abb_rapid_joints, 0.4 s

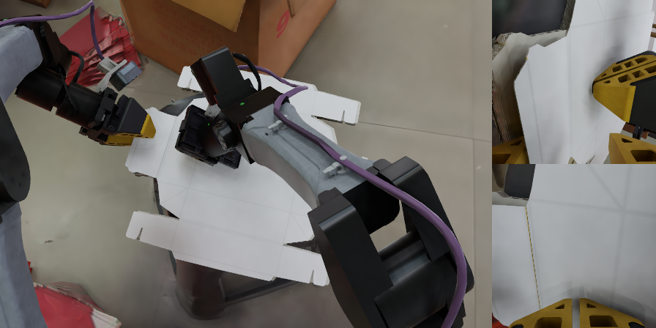R joints 36 133 95 -27 -23 49, 387 128 11, 8 54 -84, -11 -83 -55, 0. L joints 15 145 109 -84 49 36, 397 206 27, -12 -82 -56, -6 -56 83, 40. Camera 118 7 700, 34 4 -94, 10 -99 0
T_ROB_R: MoveAbsJ [35.8,133.3,94.6,-26.7,-23.2,48.8], vmax, fine, tool0;
T_ROB_R: g_MoveTo 0.0;
T_ROB_L: MoveAbsJ [14.8,145.2,108.7,-83.5,49.1,36.2], vmax, fine, tool0;
T_ROB_L: g_MoveTo 40.1;

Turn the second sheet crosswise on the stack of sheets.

T_ROB_R: MoveAbsJ [35.7,134.0,94.8,-28.5,-22.2,48.9], vmax, fine, tool0;
T_ROB_L: MoveAbsJ [15.2,143.6,108.3,-84.2,48.9,35.8], vmax, fine, tool0;
T_ROB_L: g_MoveTo 39.8;
